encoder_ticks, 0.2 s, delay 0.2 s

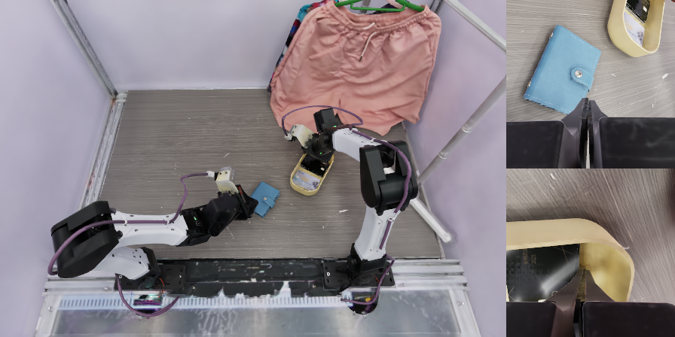R joints 11 108 68 -26 -3 -51, 400 -240 20, 37 14 -92, 84 -47 27, 0. L joints -64 78 27 21 -26 -53, 204 -3 89, 73 -51 -45, -20 -79 57, 0. Camera -175 -11 949, 50 1 -87, -1 -100 -2
2175,3282,2819,1751,2009,1466,0,1321,2939,2360,2288,1747,1441,0

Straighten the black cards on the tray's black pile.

2174,3278,2820,1755,2006,1464,0,1321,2939,2360,2288,1747,1441,0
